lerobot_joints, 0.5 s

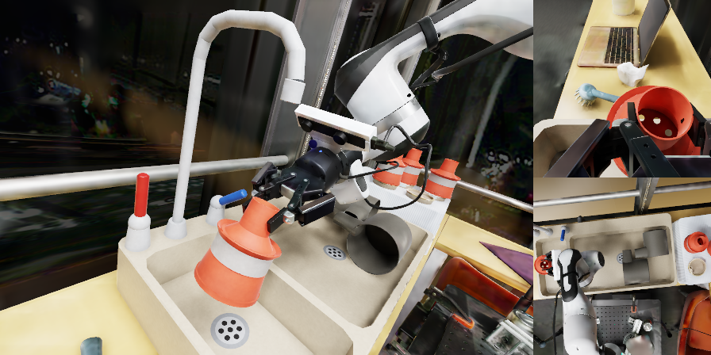R joints 3 24 8 -117 76 115 43, 539 323 247, -8 91 -40, 100 10 1, 46. Camera 313 576 428, 64 -69 -34, -66 -72 23
{"j1.pos": 3.4, "j2.pos": 24.1, "j3.pos": 8.4, "j4.pos": -117.4, "j5.pos": 76.0, "j6.pos": 114.9, "j7.pos": 42.5, "grip.pos": 51}

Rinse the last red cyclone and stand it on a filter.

{"j1.pos": 3.3, "j2.pos": 23.4, "j3.pos": 8.4, "j4.pos": -118.1, "j5.pos": 75.8, "j6.pos": 114.6, "j7.pos": 43.4, "grip.pos": 6}
